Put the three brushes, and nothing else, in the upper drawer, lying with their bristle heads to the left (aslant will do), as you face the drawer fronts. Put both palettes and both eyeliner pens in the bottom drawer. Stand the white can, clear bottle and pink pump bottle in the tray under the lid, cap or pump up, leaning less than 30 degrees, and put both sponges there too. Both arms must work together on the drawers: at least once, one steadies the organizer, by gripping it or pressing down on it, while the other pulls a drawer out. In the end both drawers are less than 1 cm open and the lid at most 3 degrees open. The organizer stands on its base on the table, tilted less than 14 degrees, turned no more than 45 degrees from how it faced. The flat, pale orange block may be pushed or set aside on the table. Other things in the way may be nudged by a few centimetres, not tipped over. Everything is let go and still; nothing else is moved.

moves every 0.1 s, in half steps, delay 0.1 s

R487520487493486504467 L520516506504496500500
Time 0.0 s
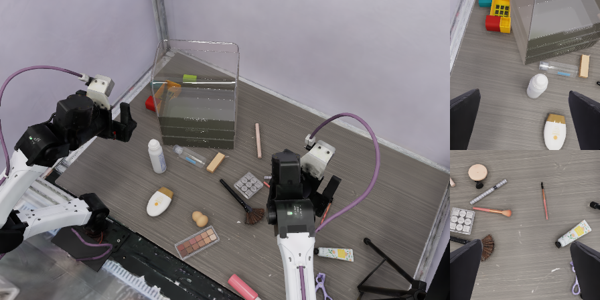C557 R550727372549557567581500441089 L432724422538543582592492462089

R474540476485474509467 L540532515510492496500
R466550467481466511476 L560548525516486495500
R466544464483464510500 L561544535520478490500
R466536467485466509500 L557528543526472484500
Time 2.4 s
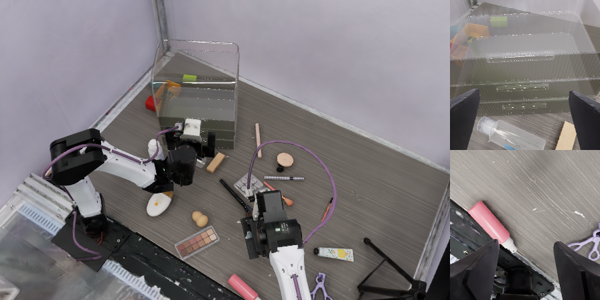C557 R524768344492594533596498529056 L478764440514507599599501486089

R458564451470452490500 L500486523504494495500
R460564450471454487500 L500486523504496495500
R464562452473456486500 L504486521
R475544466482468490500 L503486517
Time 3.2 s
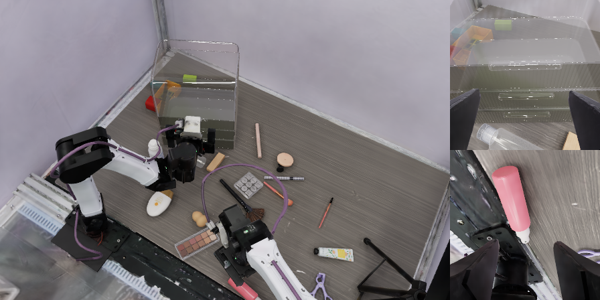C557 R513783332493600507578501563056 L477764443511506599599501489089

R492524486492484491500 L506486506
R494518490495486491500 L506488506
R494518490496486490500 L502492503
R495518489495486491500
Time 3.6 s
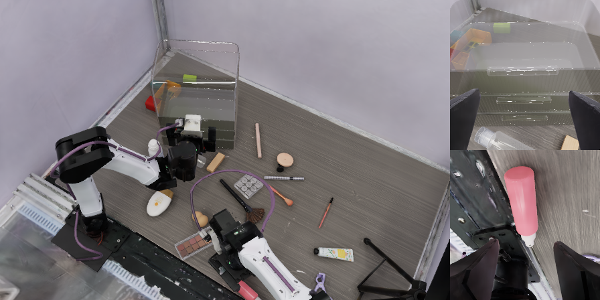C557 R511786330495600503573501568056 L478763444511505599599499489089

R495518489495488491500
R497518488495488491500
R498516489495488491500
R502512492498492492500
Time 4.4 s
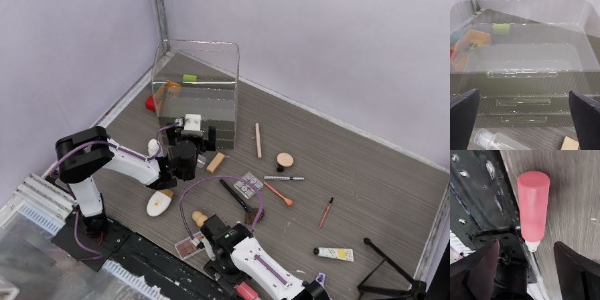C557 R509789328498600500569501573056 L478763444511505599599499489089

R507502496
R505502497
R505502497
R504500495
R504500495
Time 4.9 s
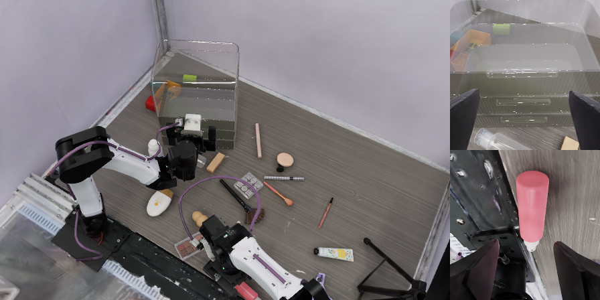C557 R510789329500600500568500573056 L478763444511505599599499489089

R502500496
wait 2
L500500507
L502500515
L504500521500498500500
L506498525
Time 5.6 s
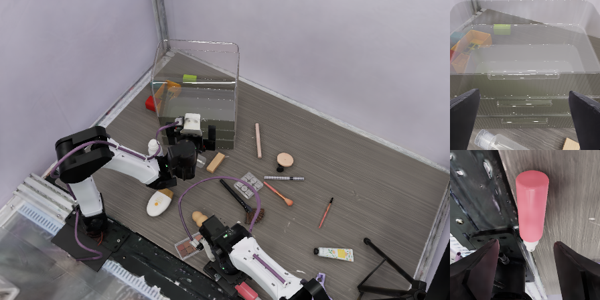C557 R510789328500600500568500574056 L477763445510505599599499490089

L509496523
L511492522
L510492517
L513494518500500500500
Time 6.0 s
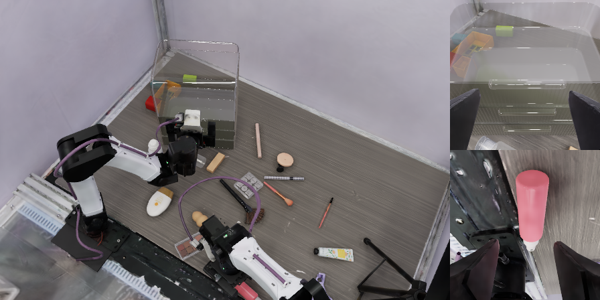C557 R510789328500600500568500574056 L477763449509505599600499491089

L513496518
L510496517
L507498512
L509496511
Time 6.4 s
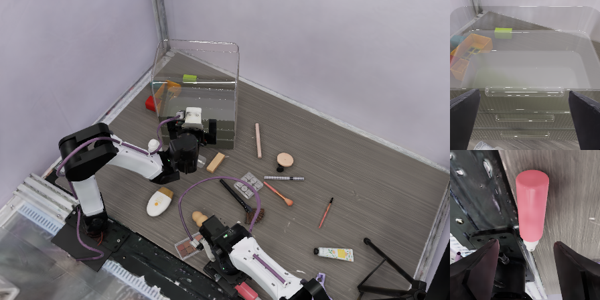C557 R510789328500600500568500574056 L478763450509505599600499491089

L509496511
L507496512
L506496510
L506496510
L506496510
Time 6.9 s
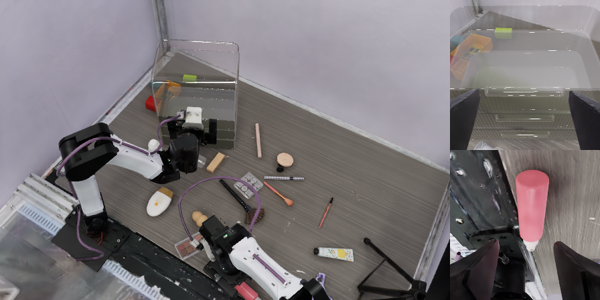C557 R510789328500600500568500574056 L479763450509505599600499491089

L505498509
L505498504
hold
hold
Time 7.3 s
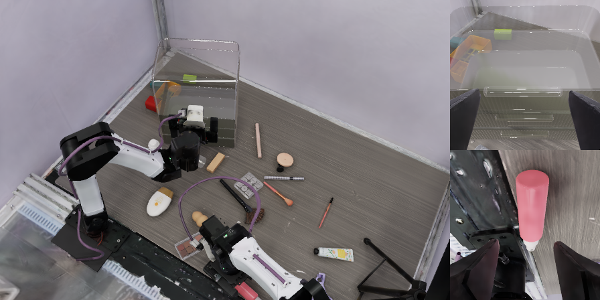C557 R510789328500600500568500574056 L479762451509505599600500491089

hold
L502498499501500497467
L502498499502500499467
L502498499502500499476
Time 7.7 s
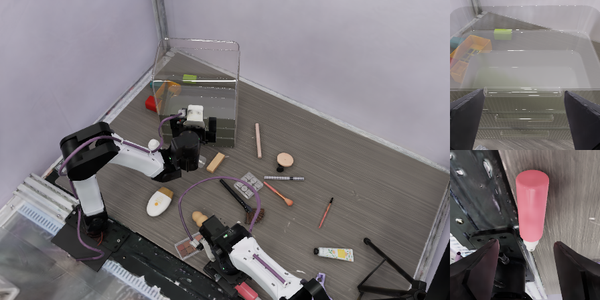C557 R510789328500600500568500574056 L479762452509505599600500491074

L501498497501500497484
L501498497501500497483
L501498497501500497483
L500486484
L498474471
L497458457
L492442444
L492426432
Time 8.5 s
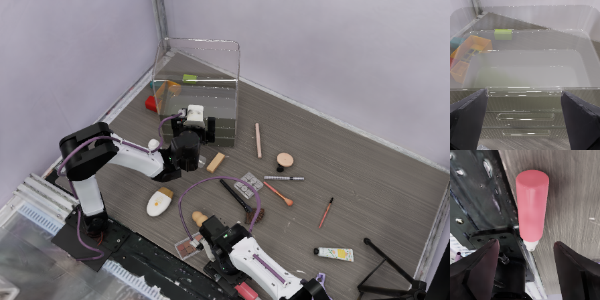C557 R510789328500600500568500574056 L479760449509505599600500491074

L491418431499498498490
L489412436
L490408438
L489402443
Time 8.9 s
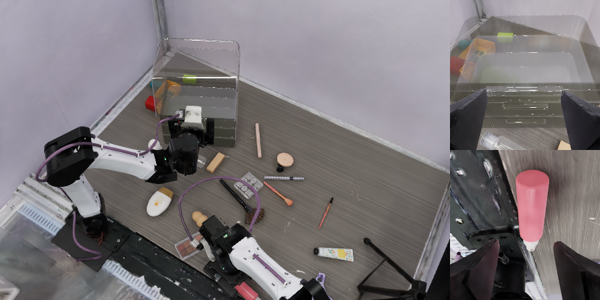C557 R510789328500600500568500574056 L479750441509505599600500491074

L488396446497498499490
L487392456
L487390463
L485390472
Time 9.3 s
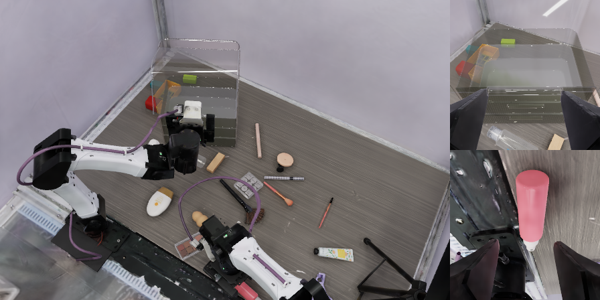C557 R510789328500600500568500574056 L479737435507506600600500493074

L485390479
L482390485
L483390492
L482392497
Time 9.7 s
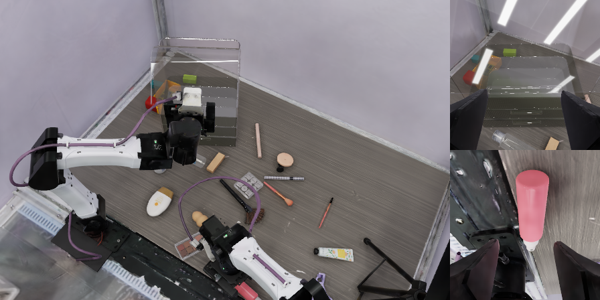C557 R510789328500600500568500574056 L479722434507507600600500493074

L483394503502502499490
L485402509
L489412516502502499490
L492420526
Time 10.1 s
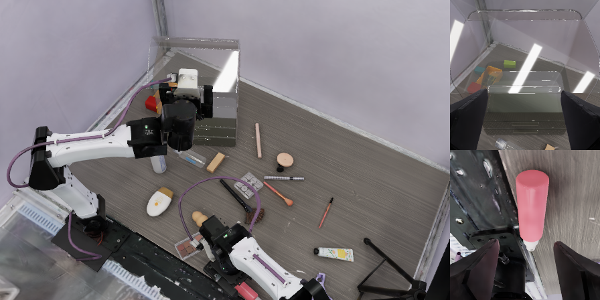C557 R510789328500600500568500574056 L478706435508505600600499492074

L494428529503502501490
L496434533
L496440533
L498442534504502502490
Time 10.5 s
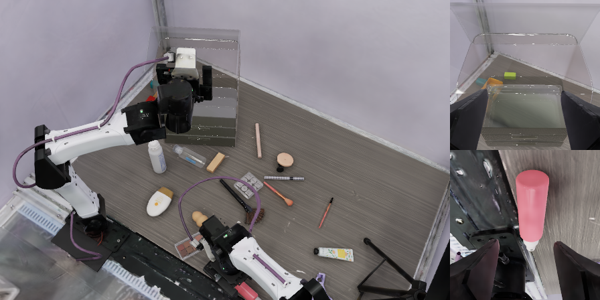C557 R510789328500600500568500574056 L478695440508504600600498492074

L498444534
L497454537503500505491
L501464539502502508500
L500500500500500500500
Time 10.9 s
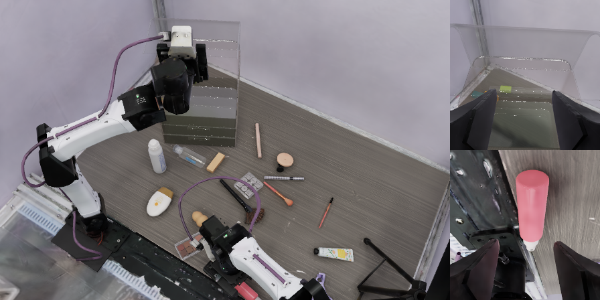C557 R510789328500600500568500574056 L478684447508500600599493492056

L500500500500500500500
L499508494
L496508498
L499508494
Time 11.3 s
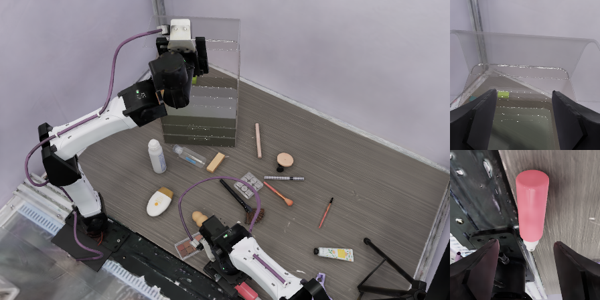C557 R510789328500600500568500574056 L479683447508499600599491492056

L500506496
L500502500500500500500
L498500501
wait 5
L500514493502500503500
L500526484503498505500
L503544489504498510500
L503560501504496514500
L505562516503496517500
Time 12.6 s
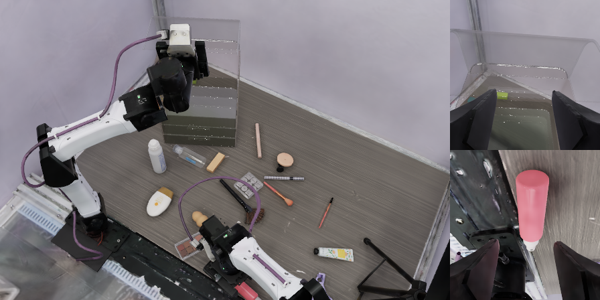C557 R510789328500600500568500574056 L479685446509496600599491491056

L509564527502496518500
L509550537500496516500
L507538545499498514500
L508530551498498515500
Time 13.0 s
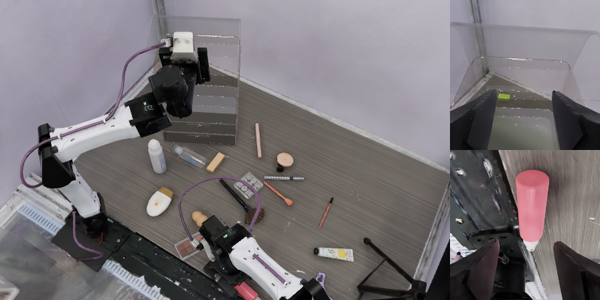C557 R510789328500600500568500574056 L479689449508494599599492492056

L507530554496498516500
L508524551495498515500
L506516548495500515500
L506510541494500513500
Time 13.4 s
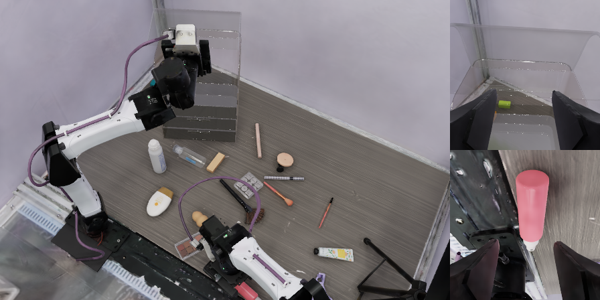C557 R510789328500600500568500574056 L480689456507493600600494493056

L505506539494500513500
L505502539495500510500
L504498537495500510500
L504496537495500508500
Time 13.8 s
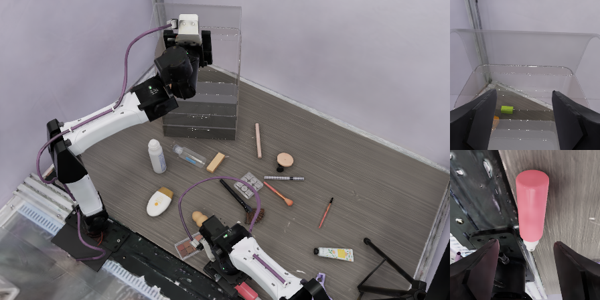C557 R510789328500600500568500574056 L480686461507493600600496493056

L504496537495500508500
L502500538495500508500
L502504538494500509500
L503512528494500509500
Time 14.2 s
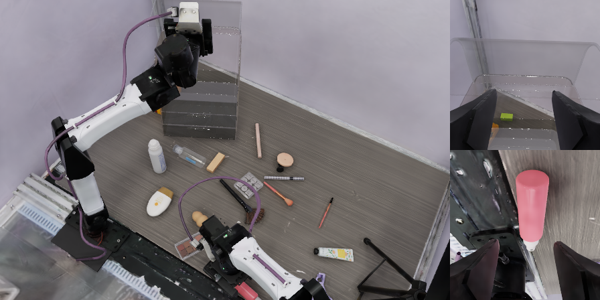C557 R510789328500600500568500574056 L481682466507493599600496493056

L502520518493500507500
L501524509493500507500
L501524506493500507500
L501524506493500507500
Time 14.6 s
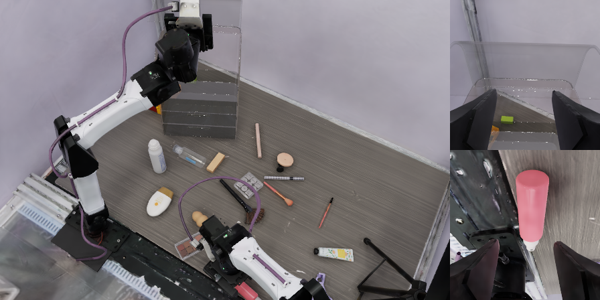C557 R510789328500600500568500574056 L481681467507493599600497493056

L500524507494500506500
L501524509494500506500
L501524506494500506500
L500522504494498506500
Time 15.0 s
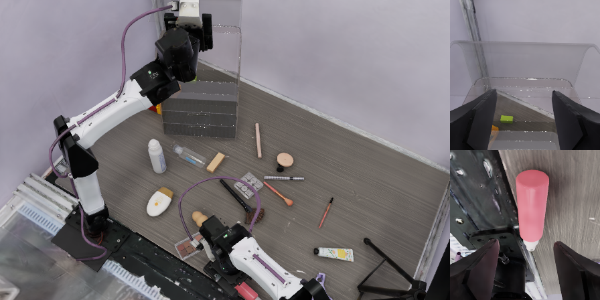C557 R510789328500600500568500574056 L481682468508494599600497492056

L500518504496498505500
L500514504
L500510504
L501508502
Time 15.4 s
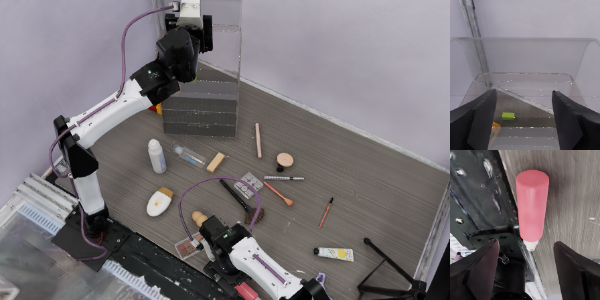C557 R510789328500600500568500574056 L481684468508496600600498492056

L501504502
hold
hold
hold
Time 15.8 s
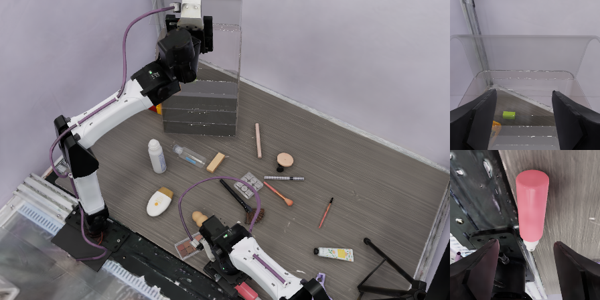C557 R510789328500600500568500574056 L481685468508496600600499492056

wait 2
L499496498
hold
L500494493
L500490488
L500488484
L500484481
L496482479
L495480477
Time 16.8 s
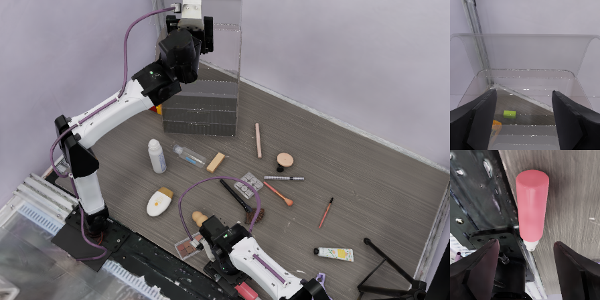C557 R510789328500600500568500574056 L481685468506497600600499494056

L493476474
L492474472
L494470471
L491466470
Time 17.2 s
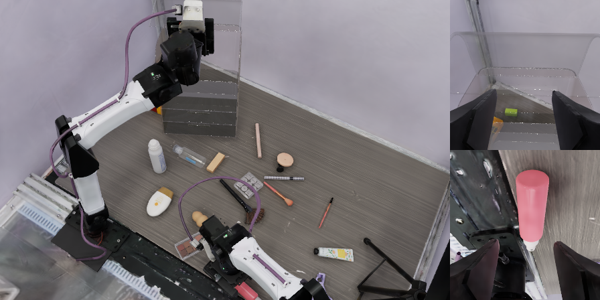C557 R510789328500600500568500574056 L481685466505497600600500495056

L490462469
L487460468503504498500
L486454469504504495500
L484450470504504495500
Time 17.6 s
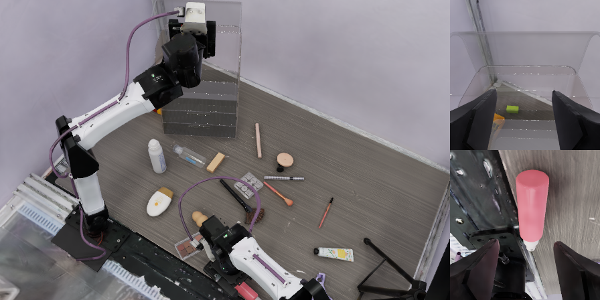C557 R510789328500600500568500574056 L482685464506498600600502494056

L483444473505504492500
L483440475505504492500
L483440480506502491500
L486446485505502492500
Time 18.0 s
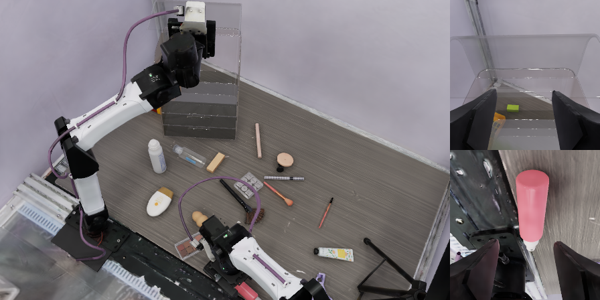C557 R510789328500600500568500574056 L482681462507498600600501493056

L489456490504502495500
L491464496
L492480498
L495492499
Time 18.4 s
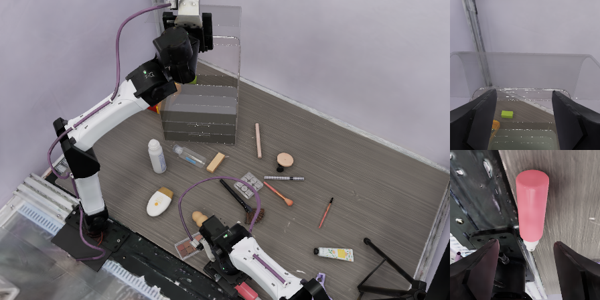C557 R510789328500600500568500574056 L481674461508494600600496492056

L495504499497500507500
L497504499497500507500
L492490495
L488478491
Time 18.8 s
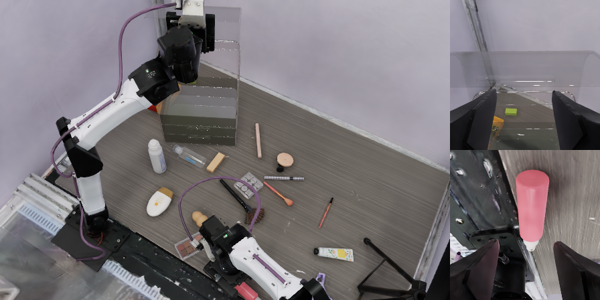C557 R510789328500600500568500574056 L482678462508498600600502492056

L485474491503500493500
L486472492505500492500
L489474493505500492500
L489480493503500493500
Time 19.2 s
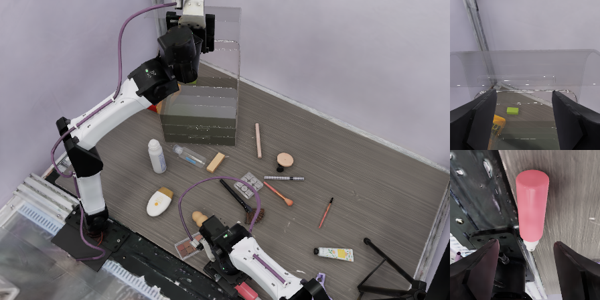C557 R510789328500600500568500574056 L482678461508498600600502492056

L490480495503500493500
L491484494503500493500
L492488495
L495492496
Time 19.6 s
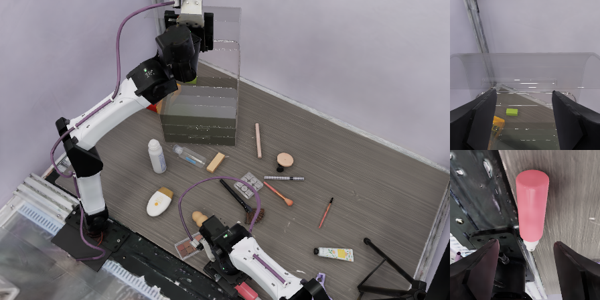C557 R510789328500600500568500574056 L481676461508497600600500492056

L498494497
hold
L503504501
L505506501
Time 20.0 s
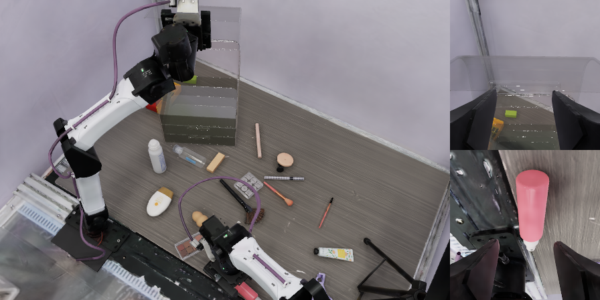C557 R510789328500600500568500574056 L480674461507496600600499493056

L504506500
L504506500
L503506501
L504506502
L503506501
L503504501
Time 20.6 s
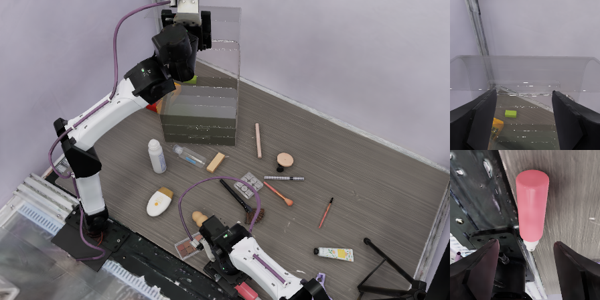C557 R510789328500600500568500574056 L480675461507496600600499493056

L503504501
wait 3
R503516505 L500500484
R505532511 L501498467
R508546509 L498498447498502501500
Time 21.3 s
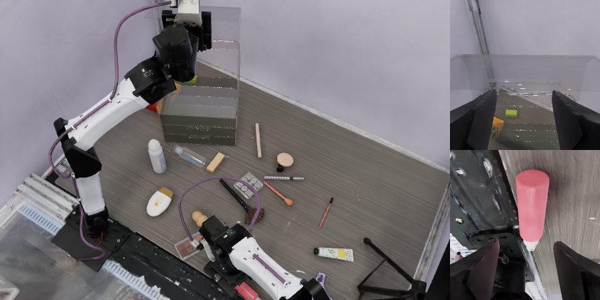C557 R510790328501600499567500574056 L480676460507497600600500493056

R506552510 L495490435
R503540512 L490488450
R500532512 L484492458
R500526512 L486500466
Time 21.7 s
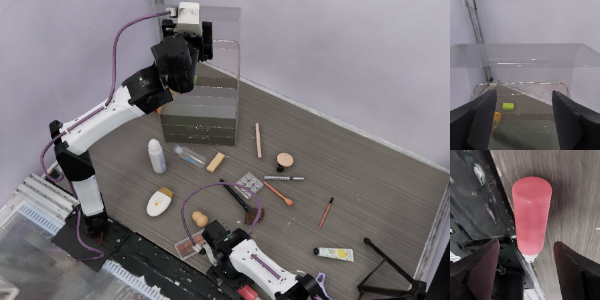C557 R511796328501600498567500574056 L480674451509496600600498491056

R502528508 L493508465
R503526505 L496504467
R503522505 L493500474
R503522505 L491498477
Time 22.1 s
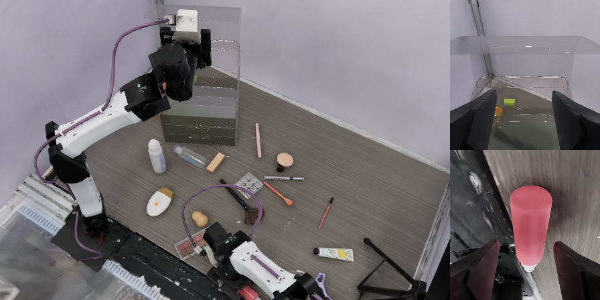C557 R512799328501600499567500574056 L480676446509497600600499491056

R503524505 L492498479
R505526504 L494498478
R505526504 L495500477
R503520505 L495500484
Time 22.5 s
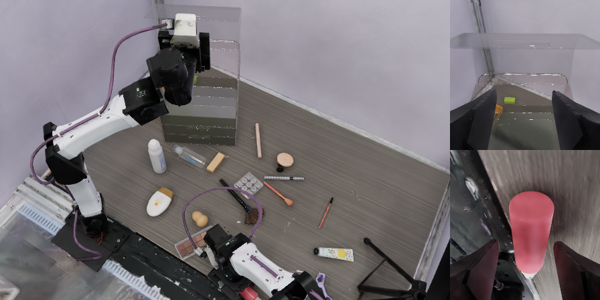C557 R512802327501600499567500574056 L480676444508496600600498492056

R501514506 L496500490
R501510506 L497498495
R501508506 L498500497
R502506503 L498500497
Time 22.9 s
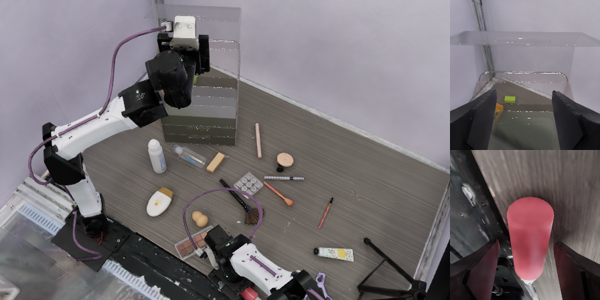C557 R512803328500600500567500574056 L479676443508496600600498492056

R502504503
hold
hold
hold
